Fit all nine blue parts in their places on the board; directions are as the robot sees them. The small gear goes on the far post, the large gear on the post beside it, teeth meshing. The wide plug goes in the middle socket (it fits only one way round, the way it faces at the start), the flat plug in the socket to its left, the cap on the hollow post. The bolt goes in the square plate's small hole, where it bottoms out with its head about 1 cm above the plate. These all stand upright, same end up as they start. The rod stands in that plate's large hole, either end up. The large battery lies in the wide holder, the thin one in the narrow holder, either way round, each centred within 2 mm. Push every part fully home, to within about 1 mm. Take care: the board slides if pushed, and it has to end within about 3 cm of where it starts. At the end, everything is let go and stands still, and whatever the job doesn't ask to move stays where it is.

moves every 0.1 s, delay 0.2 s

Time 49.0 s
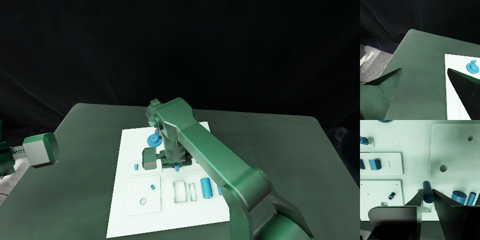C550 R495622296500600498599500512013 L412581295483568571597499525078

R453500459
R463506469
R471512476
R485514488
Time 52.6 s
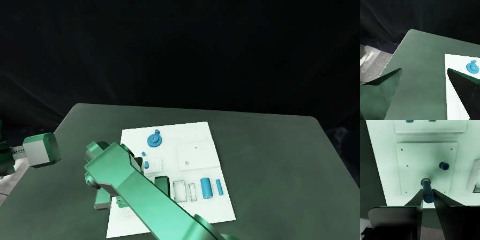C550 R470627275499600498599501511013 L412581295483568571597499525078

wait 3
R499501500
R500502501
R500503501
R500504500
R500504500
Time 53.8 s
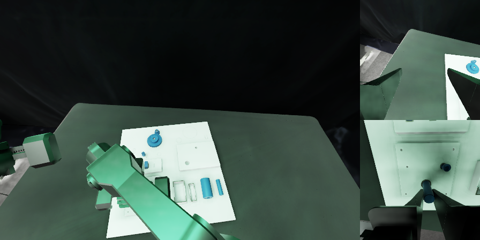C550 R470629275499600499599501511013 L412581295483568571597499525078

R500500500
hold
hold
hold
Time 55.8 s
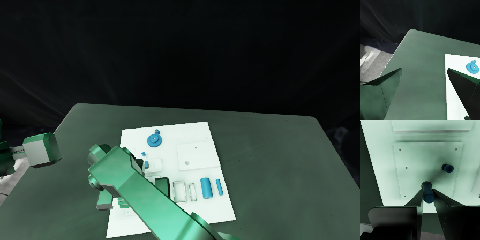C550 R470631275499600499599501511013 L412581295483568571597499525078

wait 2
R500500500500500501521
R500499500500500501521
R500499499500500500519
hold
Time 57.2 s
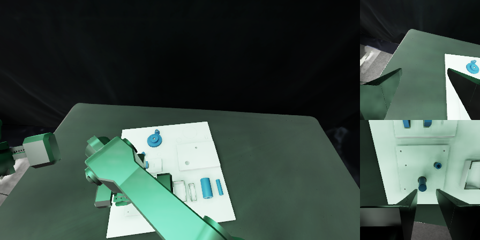C550 R474623276499600499599502511032 L412581295483568571597499525078

R562501510500501499508
R566501510
R564503510500501499507
R560503510500501499505
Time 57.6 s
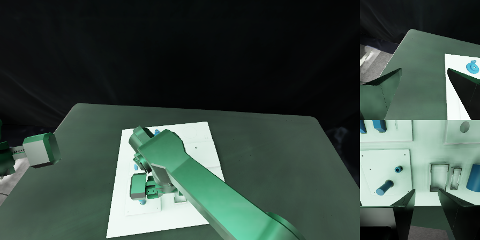C550 R492623279499600499600501509039 L412581295483568571597499525078

R548507507
R539511505
R522512503
R509509501
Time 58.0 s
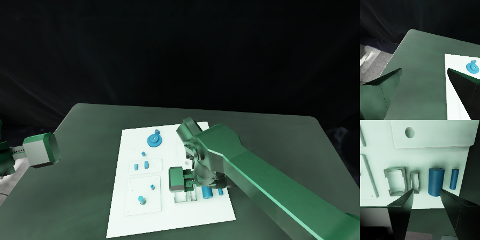C550 R517625284499600499600501508045 L412581295483568571597499525078

R502504500
R501502499
hold
hold
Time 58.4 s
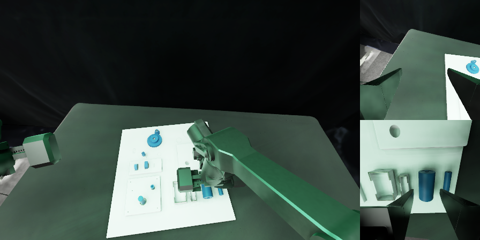C550 R521628285499600499600501508045 L412581295483568571597499525078

hold
R500503498
R500507498
R500512498
R500515499
R500513499
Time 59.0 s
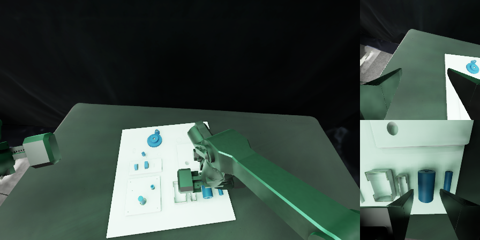C550 R522630284499600499600501508045 L412581295483568571597499525078

R500509500
R500505500500500500476
R500502500500500500476
R500500500500500500488
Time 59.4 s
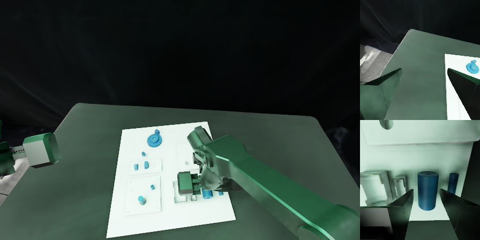C550 R522634284499600499600501508045 L412581295483568571597499525078

R500500499500500500493
R500500499500500500493
R500500500500500500493
R498493499
R497486499
R483478499500499500490
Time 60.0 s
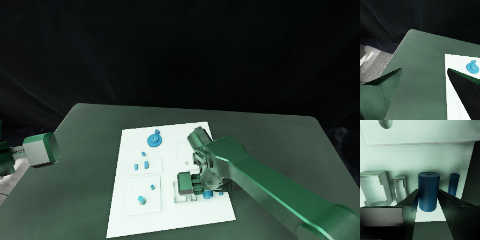C550 R522634284499600499600501508029 L412581295483568571597499525078

R471475497
R460484496
R456495495500499500490
R462502496
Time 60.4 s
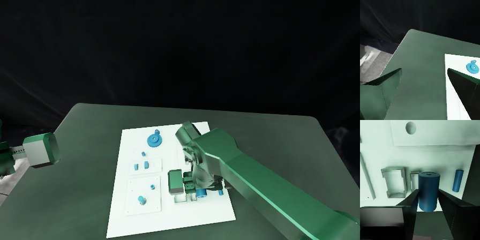C550 R514626283500600499600500510028 L412581295483568571597499525078

R469505497
R485505499
R494504499
R500502500
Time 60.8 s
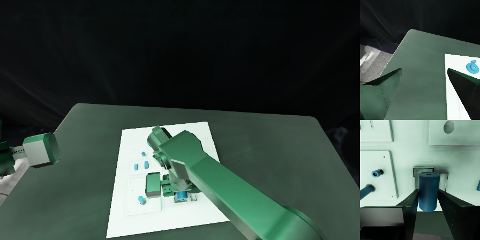C550 R500627281500600498599500510028 L412581295483568571597499525078

hold
hold
hold
R499500501
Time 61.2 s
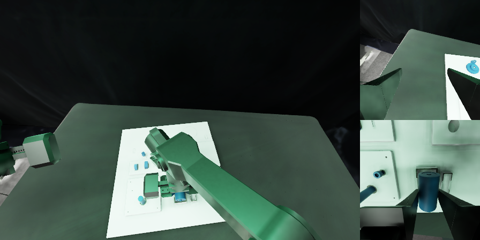C550 R499628281500600498599500510028 L412581295483568571597499525078

R498501502
R499502502
R500503501
R500504500
R500504500
R500504501
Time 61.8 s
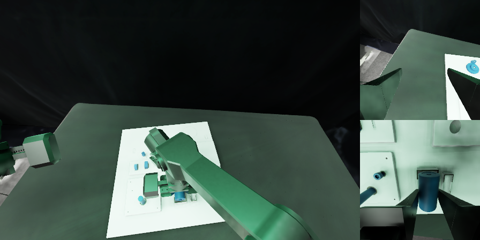C550 R499629282500600499599500510028 L412581295483568571597499525078

R500505500
R500505500
R500504501
R500504501
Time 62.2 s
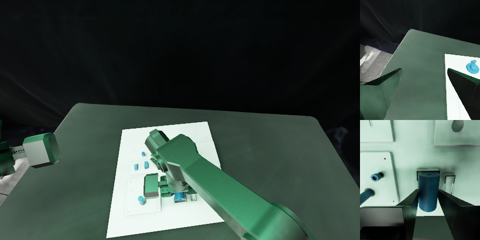C550 R499631282500600499599500510028 L412581295483568571597499525078

R500505500
R500505500
R500503500
R500503501
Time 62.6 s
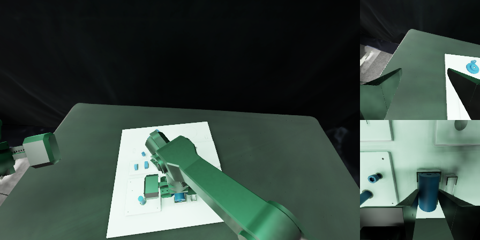C550 R499632282500600498599500510028 L412581295483568571597499525078

R500505500
R501503500
R500500500
hold
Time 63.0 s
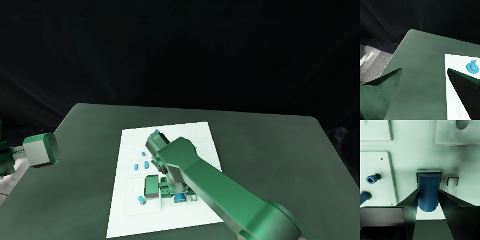C550 R499633282500600499599500510028 L412581295483568571597499525078

hold
hold
R500500500500500500519
R500500500500500500519
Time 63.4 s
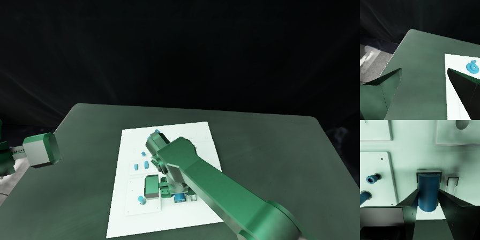C550 R499633282500600499599500510028 L412581295483568571597499525078

R500500500500500500515
R499499500
R500491500
R501484500
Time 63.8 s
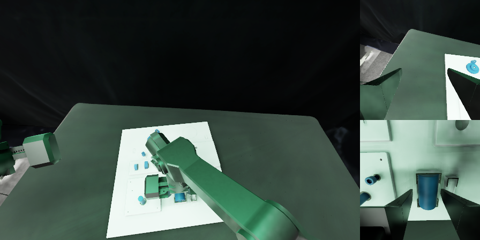C550 R499633282500600499599500510047 L412581295483568571597499525078

R506480500
R511479501
R528488504500500500494
R542495506500500500494
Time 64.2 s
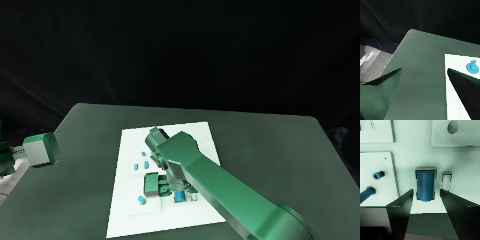C550 R499628282501600498599499510046 L412581295483568571597499525078

R555502506500500500492
R560504507
R554511506500500499491
R546517506
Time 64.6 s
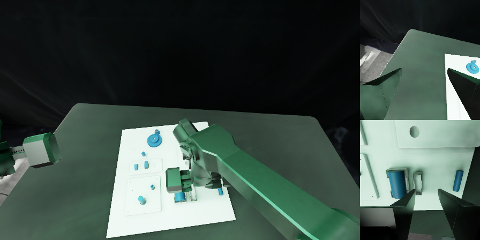C550 R517626284500600498600500510035 L412581295483568571597499525078

R526517503500500500494
R513513502
R503506500
R501502499
